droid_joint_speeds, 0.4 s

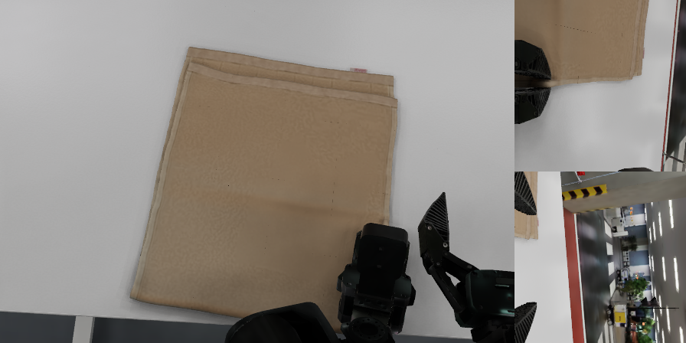R joints 30 -3 -4 -118 -10 -1 3, 438 -256 169, 99 1 -12, 0 -100 -8, 96. L joints -19 0 -67 -79 47 11 55, 418 -167 20, 77 -20 -61, -16 -98 12, 10. Camera 147 -12 866, 38 3 -92, 7 -100 0

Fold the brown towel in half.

[0.00, 0.00, 0.00, 0.00, 0.00, 0.00, 0.00, 0.00, -0.04, 0.20, 0.10, -0.65, 0.23, 0.34, 0.27, 1.00]
